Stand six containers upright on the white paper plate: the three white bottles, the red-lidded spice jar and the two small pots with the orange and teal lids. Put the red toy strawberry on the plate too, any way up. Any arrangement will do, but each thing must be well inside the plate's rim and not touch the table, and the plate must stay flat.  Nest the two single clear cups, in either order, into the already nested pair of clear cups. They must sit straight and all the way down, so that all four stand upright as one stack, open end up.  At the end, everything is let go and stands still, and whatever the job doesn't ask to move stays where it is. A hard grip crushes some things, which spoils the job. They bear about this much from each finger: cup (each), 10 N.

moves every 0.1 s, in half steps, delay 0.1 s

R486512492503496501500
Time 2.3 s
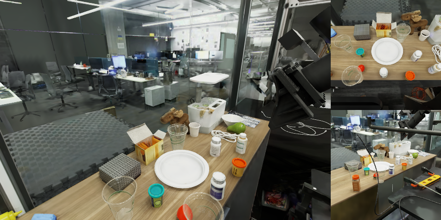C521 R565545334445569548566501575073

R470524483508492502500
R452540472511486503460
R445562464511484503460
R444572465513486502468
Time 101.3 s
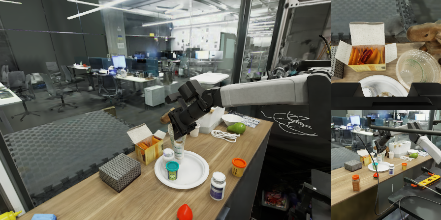C521 R512590393448569551570500571023

R486538512
R489542513
R491548512
R494554510
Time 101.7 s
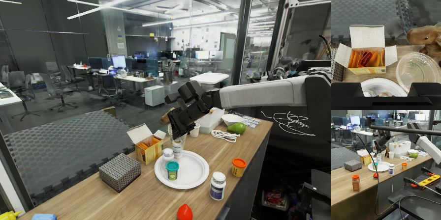C521 R510590394447566553570500571023

R495552507
R497544506
R497536506
R498532508
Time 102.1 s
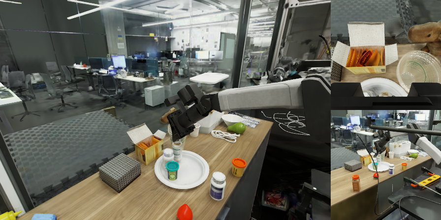C521 R510593394447567552570500571023

R498534508
R497534506
R497532504
R501528502
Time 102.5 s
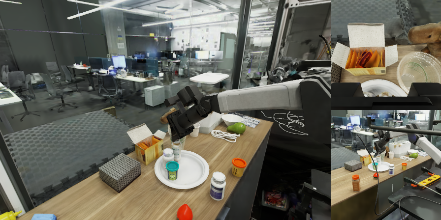C521 R509594395447566553570500571023

R503518501
R503506501
hold
hold
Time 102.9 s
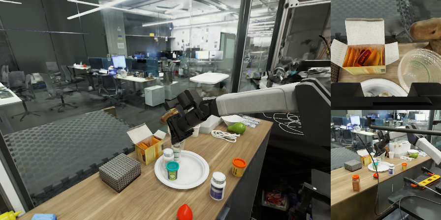C521 R509597395447566553570500571023

R503502498
R503502498
hold
R502496499
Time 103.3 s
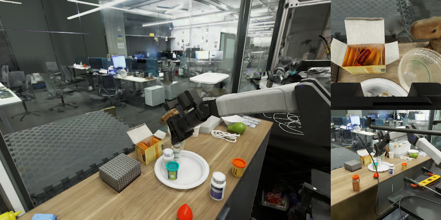C521 R509597395447567553570500571023

R502496499
R502496499
R500494500
R500494500
R500494500500500500514
R500494500500500500514
R500494500500500500513
R500494500
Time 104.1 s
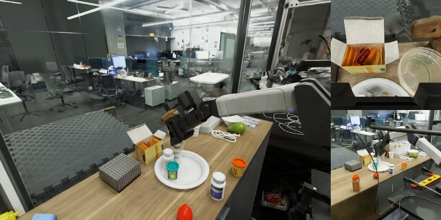C521 R510598395447567553571500571037

R500494500
R500494500
R500496500
R500494500
R505474497
R509454492
R525432484
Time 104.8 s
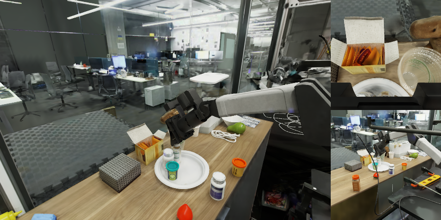C521 R510598395447567553571500571035

R536410475500502500500
R554406465501504502538
R565412464504504503538
R576442464504508503525
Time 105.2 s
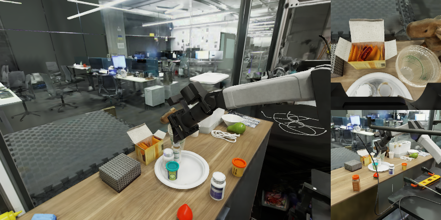C521 R515590390449569551571500571059

R577468473505510504500
R581488480506512506500
R579496481506512506500
R576496485508510507500
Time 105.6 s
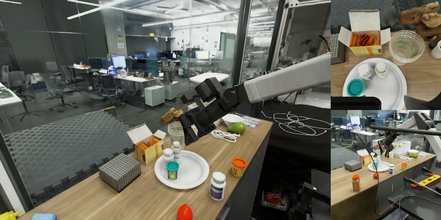C521 R528588381452571551573500568074

R571488488511510508500
R569484491512510509500
R570486495513512511500
R572492498512512509500
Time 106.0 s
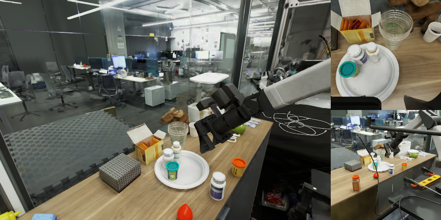C521 R541592376455572553576500565074

R575500499511514508500
R577504503511514508500
R575506504511514508500
R551496508511510508500
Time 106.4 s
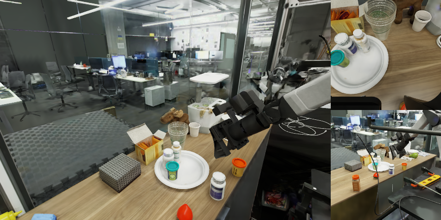C521 R554596373459572556580500560074

R544492512511508508500
R537490513511506508500
R542492509508506507500
R536494507507506505500
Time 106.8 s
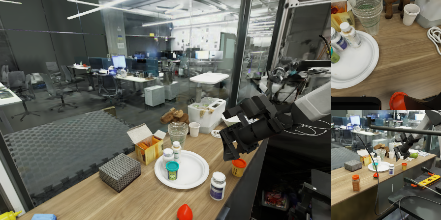C521 R562598373461571559583500555074

R530494508507504505500
R522494506507502505500
R522492506507502505500
R521492504506502503500
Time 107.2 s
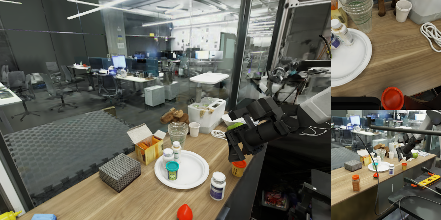C521 R566600373463571561585500552074

R519490505506502503500
R519490505506500503500
R519492505506500503500
R515490503506500503500
